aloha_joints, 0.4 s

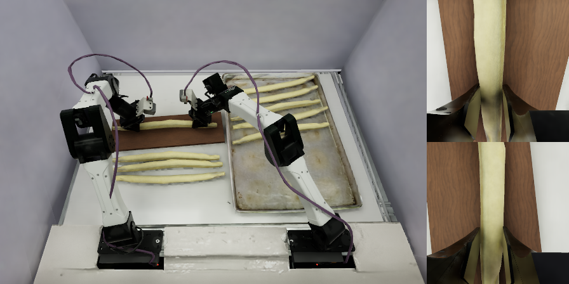R joints 34 152 135 -37 -40 -42, 452 117 41, 0 78 -63, 100 -1 -1, 28. L joints 11 132 108 -68 30 94, 440 339 36, 6 -49 -87, -99 -13 1, 27. Camera -109 45 859, 50 -1 -87, -1 -100 1
[0.190, 2.299, 1.888, -1.195, 0.525, 1.643, 0.32, 0.590, 2.649, 2.351, -0.654, -0.700, -0.735, 0.33]

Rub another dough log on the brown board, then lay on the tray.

[0.193, 2.303, 1.891, -1.191, 0.578, 1.639, 0.14, 0.587, 2.643, 2.359, -0.685, -0.683, -0.756, 0.15]
